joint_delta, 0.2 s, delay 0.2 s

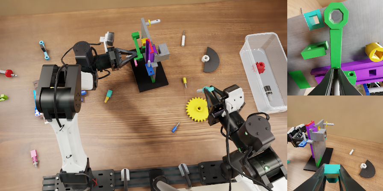R joints 20 9 18 -17 0 -1, 218 -167 239, 93 34 -15, 35 -94 0, 18. L joints -4 126 58 61 73 -68, 428 55 130, 21 -98 -3, -24 -9 97, 7. Camera -41 47 891, 37 -2 -93, -8 -100 -1

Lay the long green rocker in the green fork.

R500500500500500500482 L481531508592496404493
